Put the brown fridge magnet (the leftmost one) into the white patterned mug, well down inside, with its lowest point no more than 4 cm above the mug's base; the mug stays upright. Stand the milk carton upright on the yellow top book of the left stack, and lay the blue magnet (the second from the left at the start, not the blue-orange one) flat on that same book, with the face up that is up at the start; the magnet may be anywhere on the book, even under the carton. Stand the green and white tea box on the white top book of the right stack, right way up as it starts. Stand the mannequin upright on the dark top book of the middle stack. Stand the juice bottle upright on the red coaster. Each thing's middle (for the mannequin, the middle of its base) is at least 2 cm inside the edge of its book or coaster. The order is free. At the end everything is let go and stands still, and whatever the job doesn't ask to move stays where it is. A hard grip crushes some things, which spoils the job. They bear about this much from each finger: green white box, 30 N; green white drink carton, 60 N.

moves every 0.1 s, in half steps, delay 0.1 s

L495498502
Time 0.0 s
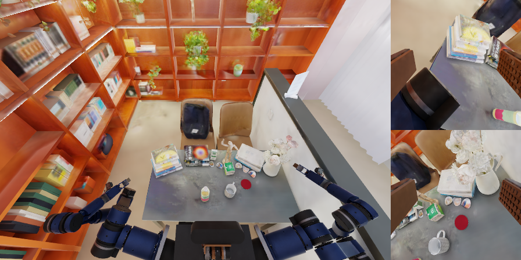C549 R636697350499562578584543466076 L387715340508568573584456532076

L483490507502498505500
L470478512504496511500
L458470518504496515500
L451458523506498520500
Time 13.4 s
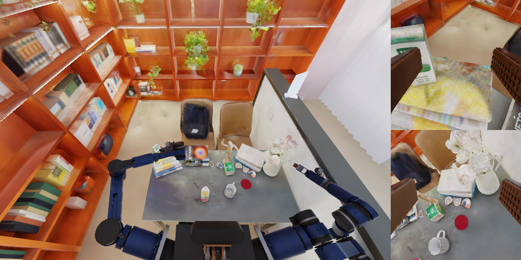C549 R636697350499562578584543466076 L432752433456556570584499554067

L692538548499556497500
L712536535502560496500
L724532515504562497500
L729528495504562500500
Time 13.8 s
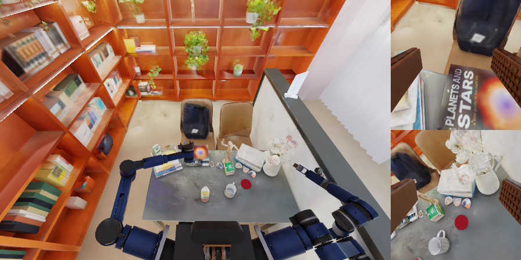C549 R636697350499562578584543466076 L475759442491556582599496513067

L730524475506564501500
L720518458509562500500
L701514442510556498500
L680510431510552498500
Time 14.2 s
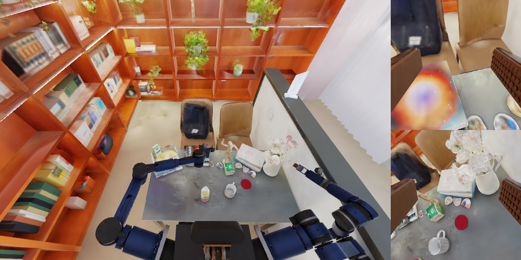C549 R636697350499562578584543466076 L523763436530551580594497466067

L652506429509546500500
L620504436509536500500
L587502449507526499500
L549502468503516499500
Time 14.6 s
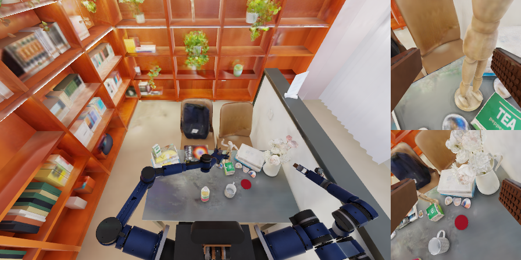C549 R636697350499562578584543466076 L554764422555546570579500438067

L516502490
hold
hold
hold
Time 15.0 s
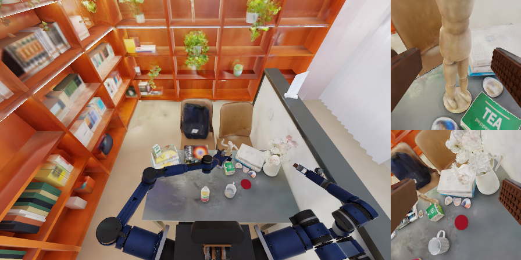C549 R636697350499562578584543466076 L558764420558545568576501435067

hold
L507504508
L512510517
L511510514
L512510512
L513512515
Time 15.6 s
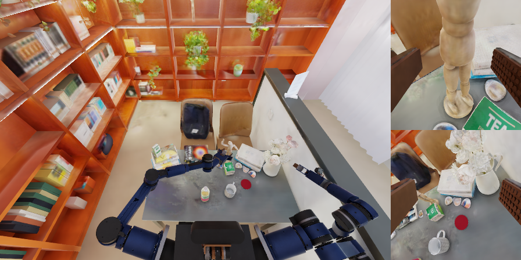C549 R636697350499562578584543466076 L560766423558545568576501435067

L512512512
L511510510
L511508510
L509506509
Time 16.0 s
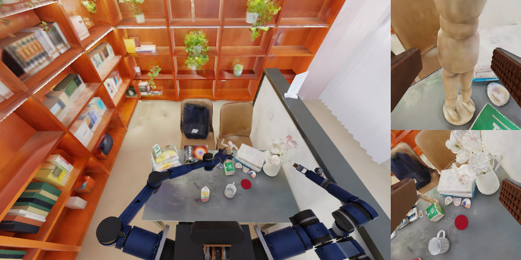C549 R636697350499562578584543466076 L562768426558545568576501435067

L508506506
L506506505
L504504502500500500492
L502500501500500500492
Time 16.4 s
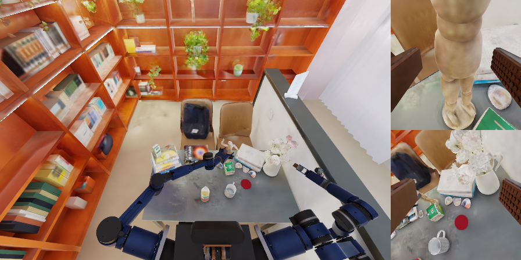C549 R636697350499562578584543466076 L563769427558545568576501435066

L500500500500500500484
L500500500500500500484
L500500500500500500484
L500500500500500500484
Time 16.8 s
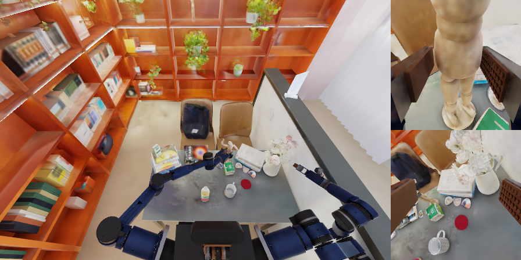C549 R636697350499562578584543466076 L563769428558545568576501435044

L500500500500500500484
L500500500500500500484
L500500500500500500492
L500500500500500500492
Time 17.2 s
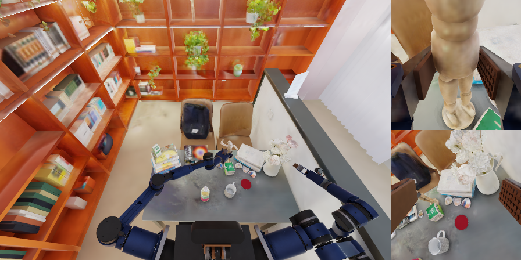C549 R636697350499562578584543466076 L563769428558545568576501435039

L500486500500500500492
L500474500
L501450498
L499430502
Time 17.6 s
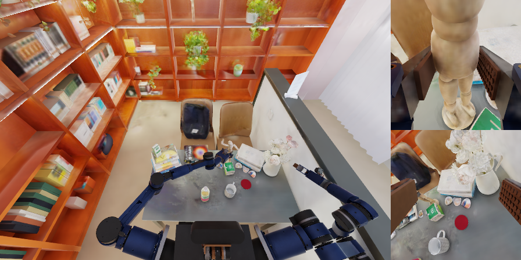C549 R636697350499562578584543466076 L563765427558546567576501435039

L500410504
L500400504
L501416503
L499434502
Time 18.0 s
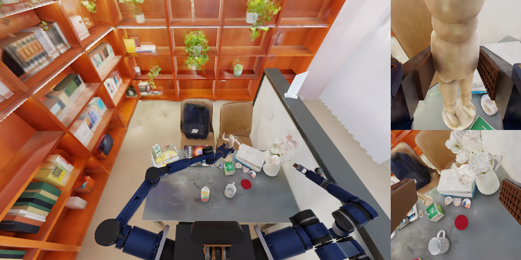C549 R636697350499562578584543466076 L564749427558546567576501435039

L499466502
L499488502
hold
hold
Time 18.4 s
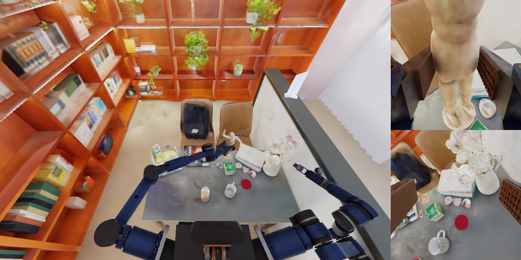C549 R636697350499562578584543466076 L564742427558546567576500434039

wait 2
L482508509499496502490
L433524532496482505490
L370536557493468505490
L318538574495456506490
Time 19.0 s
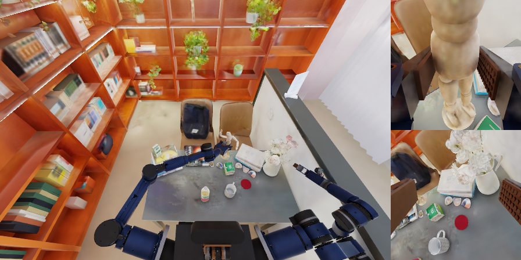C549 R636697350499562578584543466076 L549747433548549573583500445039

L285528578498448504490
L280510569504446502490
L295494557507450499490
L338486537509462495490
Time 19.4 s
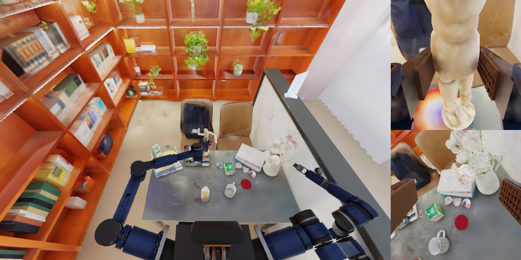C549 R636697350499562578584543466076 L504750448515549586598501482039

L399488520508478497490
L463496509504492500490
L495500502
hold
